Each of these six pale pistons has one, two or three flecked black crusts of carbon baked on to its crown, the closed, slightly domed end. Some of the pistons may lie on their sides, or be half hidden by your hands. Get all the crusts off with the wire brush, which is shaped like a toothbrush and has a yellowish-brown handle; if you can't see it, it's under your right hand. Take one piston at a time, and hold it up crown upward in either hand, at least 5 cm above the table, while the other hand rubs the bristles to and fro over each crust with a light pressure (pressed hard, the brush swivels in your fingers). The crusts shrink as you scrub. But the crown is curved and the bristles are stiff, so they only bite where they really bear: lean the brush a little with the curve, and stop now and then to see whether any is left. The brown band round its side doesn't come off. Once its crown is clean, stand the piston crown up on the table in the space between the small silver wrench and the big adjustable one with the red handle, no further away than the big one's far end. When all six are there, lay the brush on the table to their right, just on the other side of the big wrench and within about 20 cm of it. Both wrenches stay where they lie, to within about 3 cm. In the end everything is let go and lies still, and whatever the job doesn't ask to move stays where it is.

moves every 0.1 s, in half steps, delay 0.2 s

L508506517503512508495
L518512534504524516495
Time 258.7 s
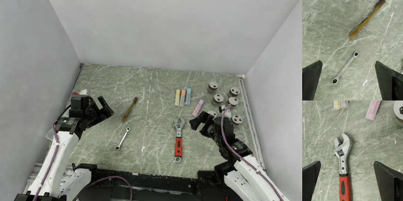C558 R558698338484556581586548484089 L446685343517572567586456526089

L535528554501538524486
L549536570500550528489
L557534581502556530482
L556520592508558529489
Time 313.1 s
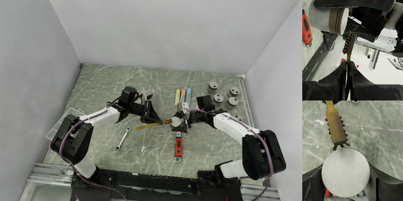C558 R525702337407537499499499600055 L514682332597522486523403512006

R473502526502516500490 L467506492498500502495
R444500554506532499490 L433510482496502502495
R400514551504538498490 L384508479494496503495
R364520542502536500490 L354502477496492502495
R349532536498536500490 L342494480498488502495
R350538538496538501490 L340492480500486500495
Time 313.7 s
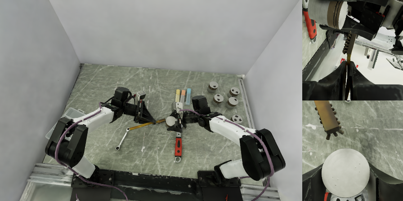C558 R517705339409541507508500600055 L503682333597522491523404514006

R348528540502536502490 L345490486498486498495
R338508545509532507490 L350478493498484496495
R359486550516524512490 L379472503499488494495
R389478547516520516490 L408480504495492493495
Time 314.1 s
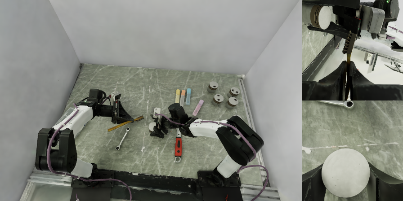C558 R497718337414550511517508598055 L477681336597524506523404515006

R435482543514516516490 L456486490493500493495
R460488537514514514490 L488486483493506493495
R470492530514510514490 L504484483495506493495
R475498523512506513490 L505484489495506495495
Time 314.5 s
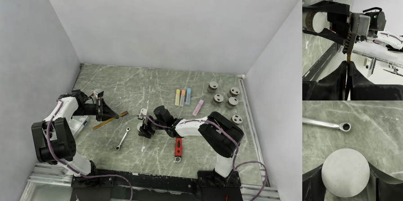C558 R483722339415550516523506597055 L461680339596524514522404515006

R478502517509506509490 L505486495495504495495
R483508512507504507490 L504486498495502495495
R487508508504504503490 L504490498493502495495
R489508506504504503490 L504494498493502495495
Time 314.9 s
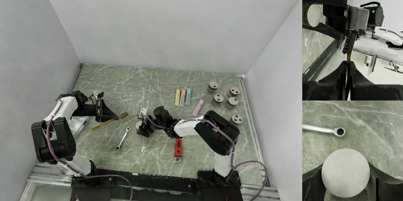C558 R481722342414546520524504597055 L461679338596523513522403514006

R492508503502504502521 L504496498494500497495
R492508503502504502521
R492508503502504500521
R492506503
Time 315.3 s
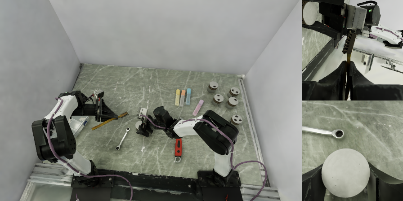C558 R481723342413545520524503597064 L461678338597522512520403516006

R492502503
R492496503
R494492503
R511486494498500498500
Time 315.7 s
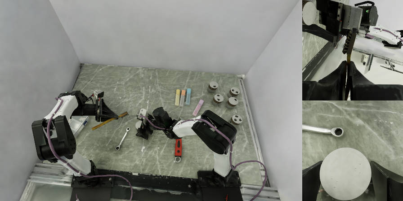C558 R481724342414546521525503597076 L462678338597521512519403517006

R528482482491498491500
R548450478489500489500
R564414478489502489500
R577370484493510495500 L500504498
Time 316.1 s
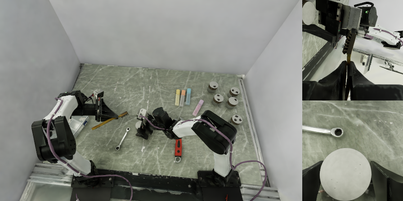C558 R481724341415547521526504596076 L462677338597522512519403517006

R588354493496516497500 L500504498
R610368496495528495500 L500504498
R623384498493538491500 L502504498
R645412499491548489500 L500504498
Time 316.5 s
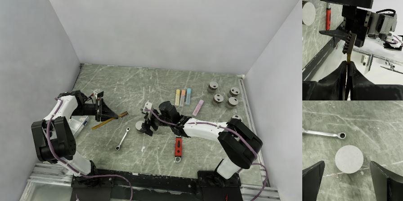C558 R489703341415545526530503595076 L462677338597522513519403516006

R661434499489554489500
R675454500489558489500
R681472495489560489500
R682494491487560490500
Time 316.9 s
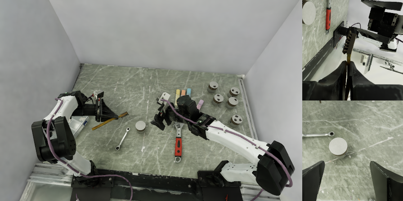C558 R506682342421542545550501587076 L462677338597522512519403517006

R680506489487560492500
R680518491487560494500
R676524491489558493500
R674530492489558495500
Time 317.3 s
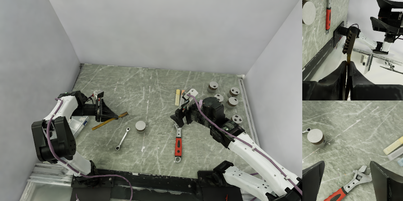C558 R532674344438541567573501568076 L462677338597522512519403517006

R670534492492556497500
R669540494494556497500
R663542497498554498500
R657552498499550496500
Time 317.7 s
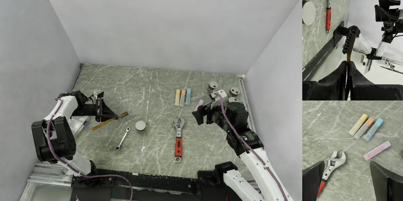C558 R560674346464540585592501538076 L462677338597522512519403517006

R653558498501548496500
R645564501505546495500
R640564504507544493500
R622564506509536493500
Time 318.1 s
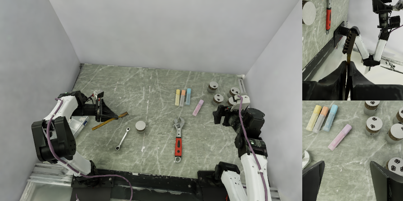C558 R588682347496542591600502504076 L462677338597522512519403516006

R612564508509532491500
R591572504507526493500
R577576500503522494500
R556568497499516496500
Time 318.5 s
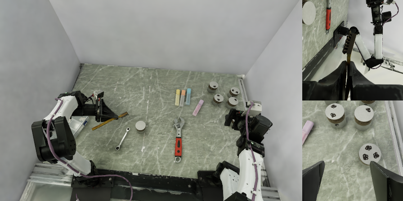C558 R608695347518543589598503479076 L462677337597522512519403517006

R544558494498512498500
R530526496501506496500
R520508497503504494500
R510498499505500493500
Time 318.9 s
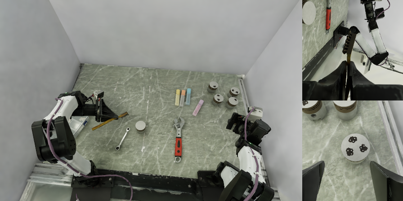C558 R615708346525546585595504470076 L462677337597522512519403517006

R505500495503500496500
R503506494
R501508492
R501506492
